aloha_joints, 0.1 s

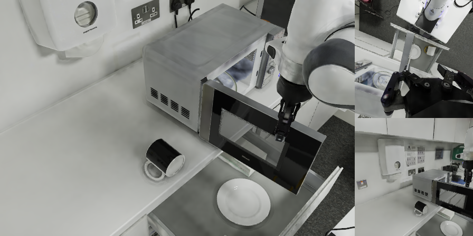R joints 0 -38 9 -131 2 94 -21, 349 60 295, 2 -6 -100, -46 88 -7, 88. Camera 93 579 848, 55 -44 -71, -62 -78 0
[-0.003, -0.655, 0.153, -2.288, 0.034, 1.649, -0.369, 1.00]

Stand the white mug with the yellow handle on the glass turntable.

[-0.004, -0.641, 0.149, -2.272, 0.065, 1.643, -0.356, 1.00]
